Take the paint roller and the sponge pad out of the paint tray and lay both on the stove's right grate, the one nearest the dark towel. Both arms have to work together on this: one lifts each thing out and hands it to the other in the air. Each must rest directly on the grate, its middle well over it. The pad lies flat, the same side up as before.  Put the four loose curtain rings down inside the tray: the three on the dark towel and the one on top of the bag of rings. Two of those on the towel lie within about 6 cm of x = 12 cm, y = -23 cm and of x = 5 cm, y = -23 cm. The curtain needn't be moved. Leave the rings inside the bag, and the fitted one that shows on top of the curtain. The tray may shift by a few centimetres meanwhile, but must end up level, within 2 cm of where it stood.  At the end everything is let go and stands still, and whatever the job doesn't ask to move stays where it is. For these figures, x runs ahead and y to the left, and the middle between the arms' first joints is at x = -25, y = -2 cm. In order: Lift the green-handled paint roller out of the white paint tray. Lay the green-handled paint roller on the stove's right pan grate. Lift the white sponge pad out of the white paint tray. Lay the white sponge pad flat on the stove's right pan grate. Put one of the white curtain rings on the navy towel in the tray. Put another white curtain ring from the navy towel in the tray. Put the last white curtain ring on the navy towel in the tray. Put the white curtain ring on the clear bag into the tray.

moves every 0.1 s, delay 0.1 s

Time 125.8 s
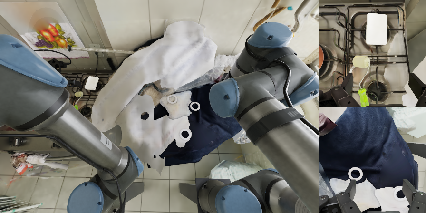C562 R563634322500600500498500400077 L366675372501593538600500498088

R477557538501500498500
R473570540501500497500
R472574536501500497500
R475571528502500498500
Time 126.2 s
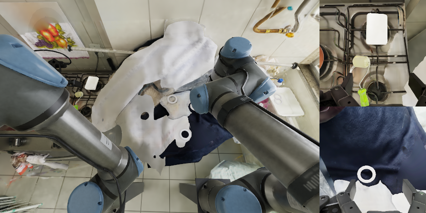C562 R557650333502600501498501400077 L366675372501593538600500498088

R481558518
R488539510501500499500
R494518504
R498505501
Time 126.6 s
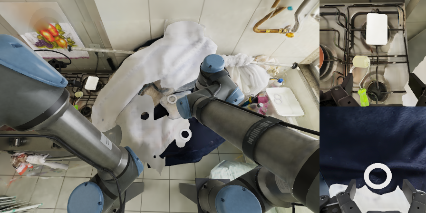C562 R549673341504600503499503400077 L366675372501593538600500498088

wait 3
R501505500
R501510500
R501513500
R501512500
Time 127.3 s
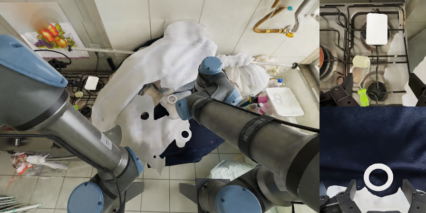C562 R549675342504600503499503400077 L366675372501593538600500498088

R501511500501500501500
R501509501
R501508500
R501508501
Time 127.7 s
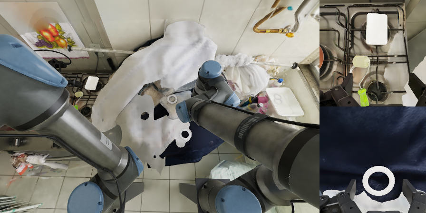C562 R549679342504600504499504400077 L366675372501593538600500498088

R501507500
R501504500
hold
hold
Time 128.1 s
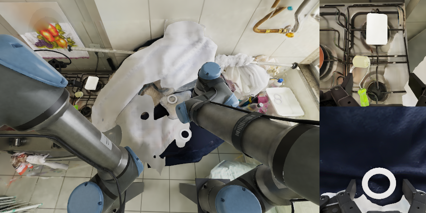C562 R549681342504600504499504400077 L366675372501593538600500498088

hold
R500501500500500500470
R500501500500500500470
R500500500500500500471
R500498500500500500487
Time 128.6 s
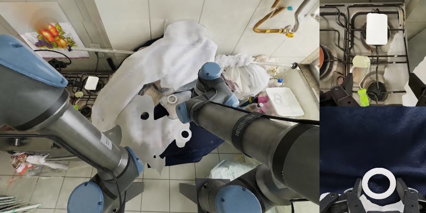C562 R549681341503600504499504400058 L366675372501593538600500498088

R500500500500500500490
R500500500500500500490
R500498500500500500490
hold
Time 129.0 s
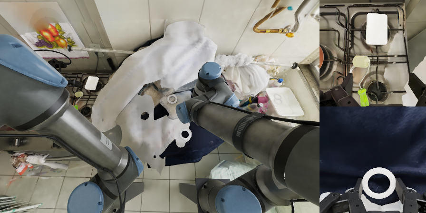C562 R549681341503600504499504400057 L366675372501593538600500498088

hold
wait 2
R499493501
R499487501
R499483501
